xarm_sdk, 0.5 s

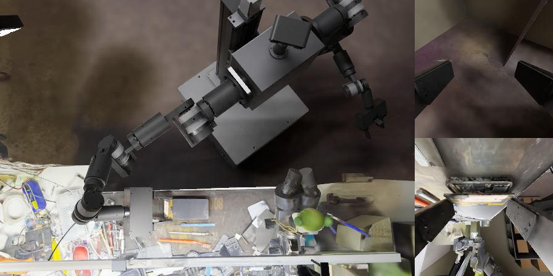R 281 -644 32, 43 62 -66, -82 57 0, 72. L 578 396 -436, 76 -1 -65, -2 -100 -1, 86. Base. Head -52 25. Camera 330 -506 1181, -15 11 -98, 60 80 0
right.set_servo_cartesian([281.0, -644.4, 32.0, 179.8, 48.5, -124.9])
right.set_gripper_position(713)
left.set_servo_cartesian([578.0, 396.4, -436.4, -179.4, -49.6, -1.4])
left.set_gripper_position(850)
base.move(0.0, 0.0, 0.0)
head.move(-52.0, 24.9)

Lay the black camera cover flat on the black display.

right.set_servo_cartesian([280.7, -644.8, 26.2, 179.7, 48.4, -125.1])
right.set_gripper_position(850)
left.set_servo_cartesian([578.0, 396.3, -436.4, -179.4, -49.7, -1.5])
